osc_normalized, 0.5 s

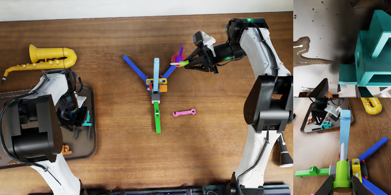R 412 -116 187, -6 91 -40, 99 -1 -16, 20. L 249 284 23, -40 3 -92, -8 -100 0, 30. Camera 27 35 890, 36 -1 -93, -4 -100 0

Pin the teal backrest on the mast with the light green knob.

[0.000, 0.000, 0.000, 0.000, 0.000, 0.000, 0.85, -0.002, 0.001, -0.003, 0.004, 0.001, 0.000, 0.44]
